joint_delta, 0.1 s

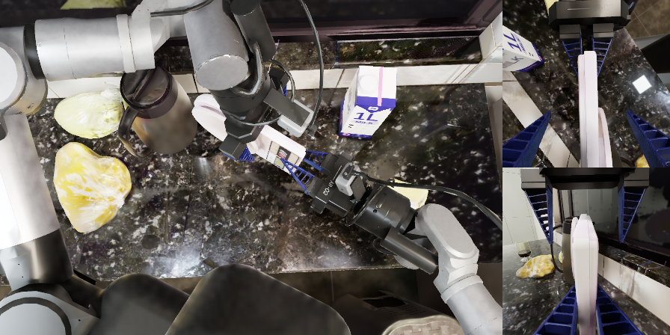R joints -49 -52 65 -88 4 -40 -32, 377 44 197, 10 99 1, 99 -10 0, 21. L joints 73 152 92 -97 121 67 136, 383 93 250, -4 -36 -93, -99 11 0, 103. Camera 141 8 1063, 21 10 -97, 43 -90 0

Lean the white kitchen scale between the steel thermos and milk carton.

R500499500498498502499479 L500500500500500500500496
